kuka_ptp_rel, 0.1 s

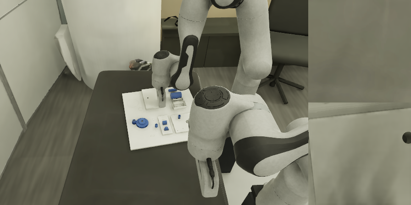R joints -16 21 3 -153 -11 174 41, 397 -321 38, 1 0 -100, 4 -100 0, 31. L joints -1 -37 -1 -160 1 119 44, 318 245 304, -6 3 -100, -1 -100 -3, 77. Camera 469 584 919, -3 -71 -71, -100 4 0

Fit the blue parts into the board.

R: PTP_REL {A1 -0.08, A2 0.11, A3 0.04, A4 0.06, A5 -0.16, A6 0.02, A7 0.11}
R: GRIP(32.7)
